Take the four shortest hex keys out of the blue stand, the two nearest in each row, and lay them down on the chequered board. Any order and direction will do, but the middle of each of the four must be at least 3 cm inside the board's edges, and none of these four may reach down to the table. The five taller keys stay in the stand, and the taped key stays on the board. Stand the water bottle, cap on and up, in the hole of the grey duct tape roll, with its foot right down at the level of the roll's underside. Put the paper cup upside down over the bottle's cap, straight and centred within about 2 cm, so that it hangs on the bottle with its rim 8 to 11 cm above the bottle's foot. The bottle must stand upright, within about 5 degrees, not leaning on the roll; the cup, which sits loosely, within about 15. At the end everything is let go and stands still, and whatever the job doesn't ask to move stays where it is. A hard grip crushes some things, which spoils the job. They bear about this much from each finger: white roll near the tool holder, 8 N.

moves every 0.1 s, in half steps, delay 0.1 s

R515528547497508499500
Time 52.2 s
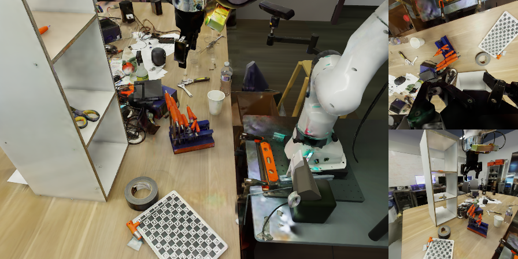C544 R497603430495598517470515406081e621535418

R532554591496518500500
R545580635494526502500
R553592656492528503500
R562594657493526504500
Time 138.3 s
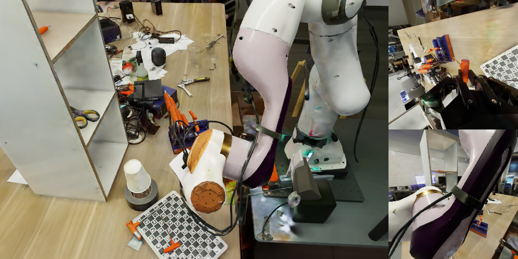C544 R502679384491567574493573432018e562551404

R475584362542450507490
R472584362540450508490
R471582360541448509490
R465580373539452509490
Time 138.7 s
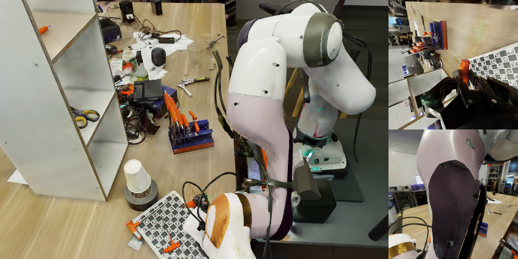C544 R504694362473555579513583446018e551569386

R460576384536456508490
R449572416527468509490
R438568442519478512490
R430562468513486513490
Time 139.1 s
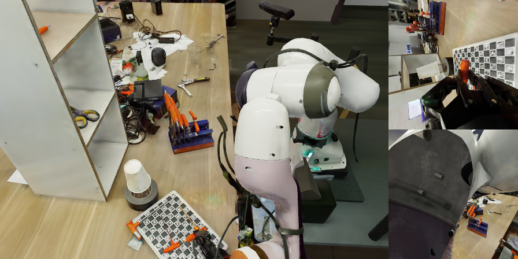C544 R504709345458546578524589461017e551589370

R426558483509490514490
R437540490507492515490
R451524490504492514490
R464502487504492514490
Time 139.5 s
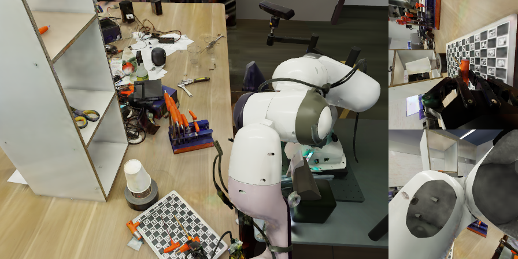C544 R499720343457544579525590464018e550601366

R470492486503490512490
R472488485501490513490
R473490487501490513490
R474490488501490513518
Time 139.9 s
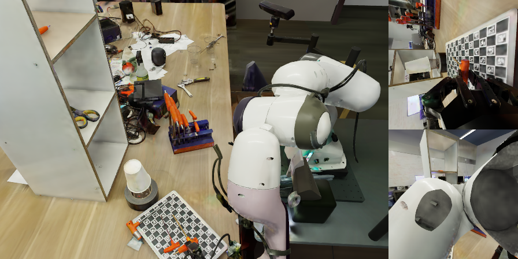C544 R497722343457542580525591465018e551604365

R474492488501490513518
R477490491502492511518
R485490495501496509510
R492490498500498507500
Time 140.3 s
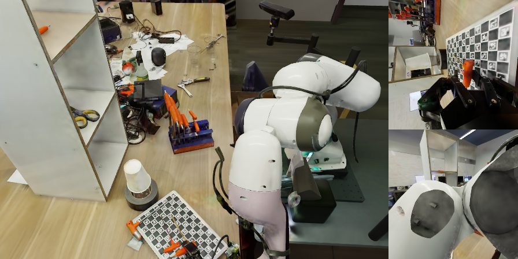C544 R495722342453541578523591467036e551604365

R496490500
R499492503
R500494504
R503494505
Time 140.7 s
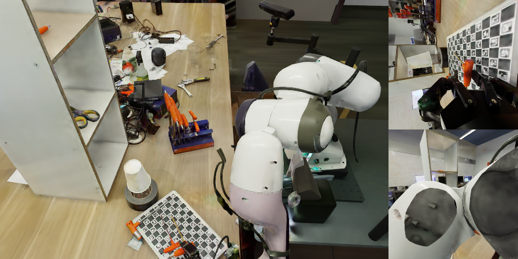C544 R494721341451540578521592467035e552605364

R503494505
R503494505
R503494505
R503494505
R502494503
R502494503
R502496503
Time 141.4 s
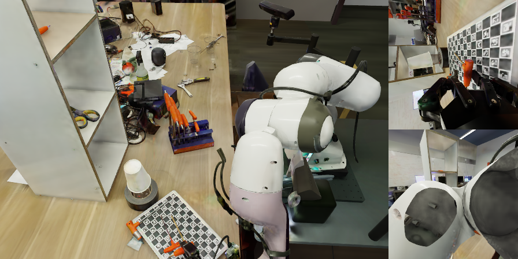C544 R493721341451539578521592467035e552605364

R504498502
R504500502
hold
hold
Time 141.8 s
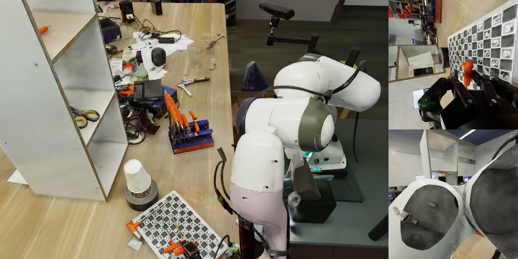C544 R494720342451539578521592467035e552604364

hold
hold
R507500489485502491500
R512498478470502483500
R518476472466502479500
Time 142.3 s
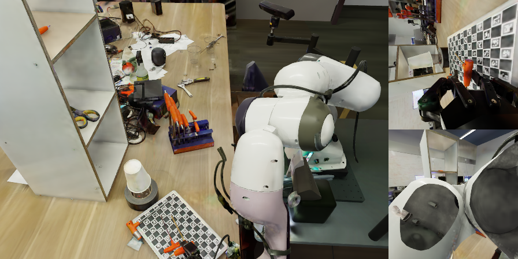C544 R494721341451541577522591465035e551602365

R522448474468502480500
R522412493475506487500
R523392507482506490500
R523392554477518498500
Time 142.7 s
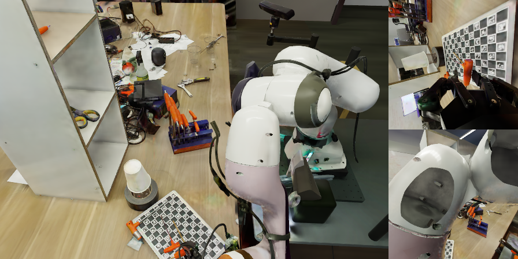C544 R495713338455555571527584452035e549591372

R523400597471526499500
R521408638463536502500
R520412663458542505500
R521410669457544506500
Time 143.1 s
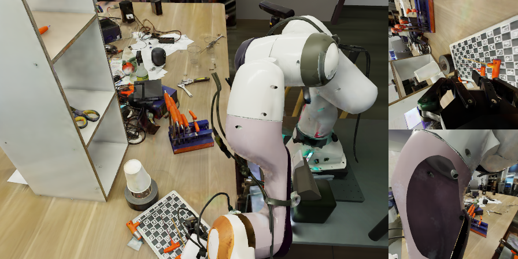C544 R496699350464563569518577439035e551572384

R524406665455544507500
R527404658456542509500
R525404652457542511500
R523410649456544513500
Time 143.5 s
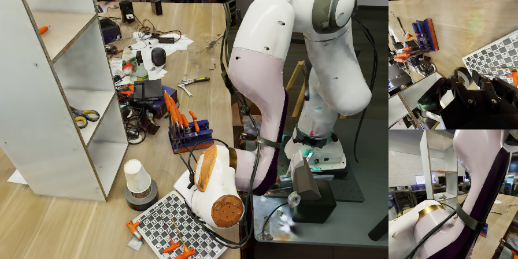C544 R498688377478576561499563422035e561551404

R518416645456542513500
R512426646456540513500
R503432647456540513500
R497444649456540513492
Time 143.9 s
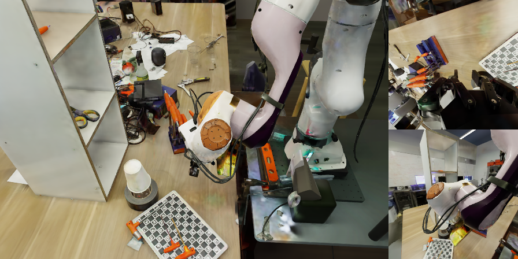C544 R502679403489587549475545414035e582539415

R494454648456540516492
R490468648456540516493
R486478651456540516500
R482490655456540516500
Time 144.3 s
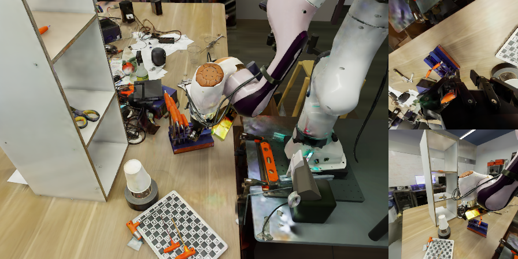C544 R506675428494595531450524417027e596535419

R478498660457540518500
R476504664457540518500
R474510668459542517500
R467522665462538515500
